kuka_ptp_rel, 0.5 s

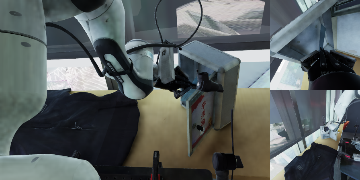R joints 6 44 -14 -107 -91 136 -6, 651 -229 160, 30 -82 -49, -91 -9 -40, 2. Camera -120 -228 739, 77 23 -60, 18 -97 -14

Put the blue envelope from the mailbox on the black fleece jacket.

PTP_REL {A1 -0.36, A2 -0.08, A3 0.35, A4 -0.04, A5 -0.21, A6 -0.15, A7 0.02}
GRIP(0.2)
